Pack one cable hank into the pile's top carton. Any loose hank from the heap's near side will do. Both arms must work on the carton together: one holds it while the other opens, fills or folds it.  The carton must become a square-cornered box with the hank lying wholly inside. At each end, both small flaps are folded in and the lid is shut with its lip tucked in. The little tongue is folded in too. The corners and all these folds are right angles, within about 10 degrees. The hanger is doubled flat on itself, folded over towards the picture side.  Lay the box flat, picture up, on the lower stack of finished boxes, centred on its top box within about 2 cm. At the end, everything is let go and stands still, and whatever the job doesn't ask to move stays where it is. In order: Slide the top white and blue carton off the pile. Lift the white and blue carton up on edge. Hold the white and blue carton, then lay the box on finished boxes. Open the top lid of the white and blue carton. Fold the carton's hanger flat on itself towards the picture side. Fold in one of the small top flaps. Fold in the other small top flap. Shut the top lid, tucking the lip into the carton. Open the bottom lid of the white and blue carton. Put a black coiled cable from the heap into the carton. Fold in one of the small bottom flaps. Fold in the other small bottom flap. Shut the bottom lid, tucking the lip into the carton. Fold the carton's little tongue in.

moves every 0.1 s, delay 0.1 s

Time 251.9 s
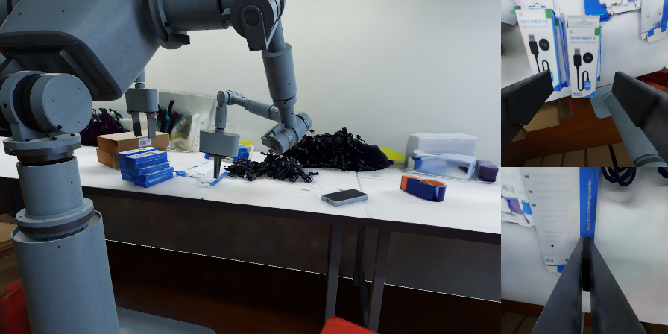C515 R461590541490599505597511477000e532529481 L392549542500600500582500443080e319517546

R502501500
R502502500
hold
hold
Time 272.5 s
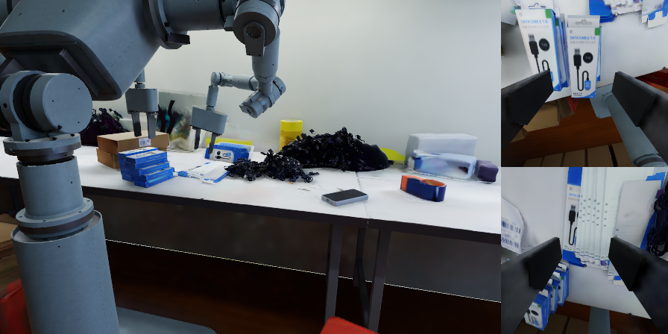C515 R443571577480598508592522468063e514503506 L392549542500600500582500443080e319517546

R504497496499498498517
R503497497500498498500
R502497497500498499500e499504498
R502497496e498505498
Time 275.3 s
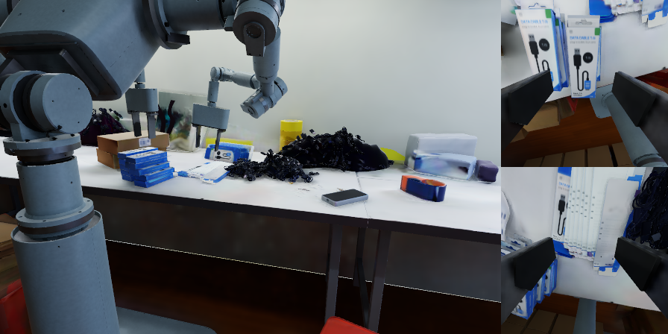C515 R448567572486599503596515476080e515504505 L392549542500600500582500443080e319517546

hold
hold
hold
hold
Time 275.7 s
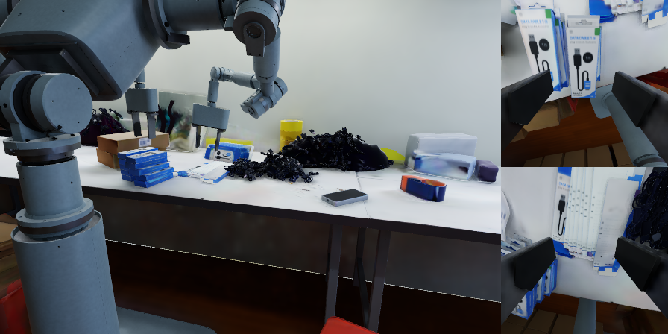C515 R448567572486599503596515476080e515504505 L392549542500600500582500443080e319517546

hold
hold
hold
hold
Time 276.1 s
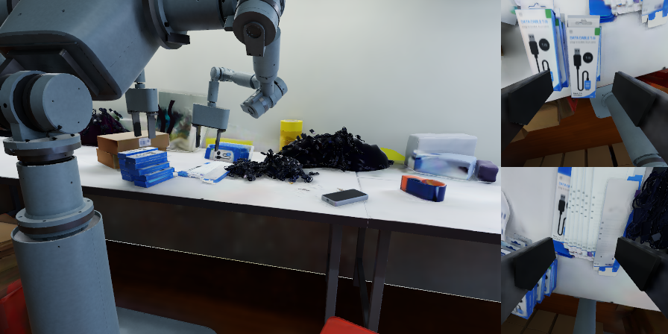C515 R448567572486599503596515476080e515504505 L392549542500600500582500443080e319517546

done
